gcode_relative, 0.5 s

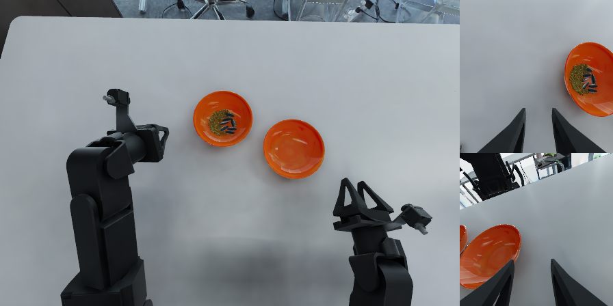R 378 -240 96, 94 -2 -34, -12 -95 -29, 40. L 495 185 93, 57 -26 -78, -5 -96 28, 29. Camera 349 22 552, 21 1 -98, 1 -100 0

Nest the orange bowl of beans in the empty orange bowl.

T1 G91 G1 X-1.1 Y0.3 Z-2.8 A0.0 B0.0 C0.0 S39.8
T2 G91 G1 X39.5 Y-36.2 Z0.8 A-11.4 B19.8 C-6.8 S29.9
